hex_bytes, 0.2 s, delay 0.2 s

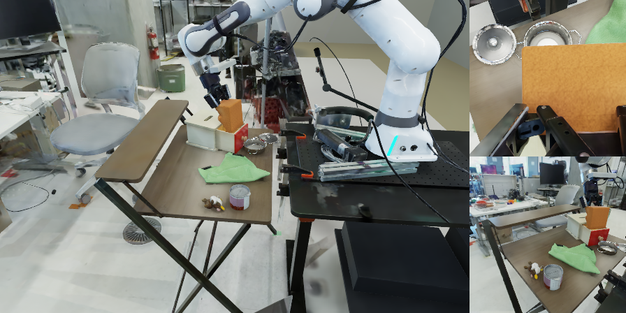R -37 512 1169, 44 86 -25, -48 -1 -88, 54. Camera 675, 0 53 85, 100 0 0

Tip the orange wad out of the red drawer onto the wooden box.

7FB8027FD800800800D06
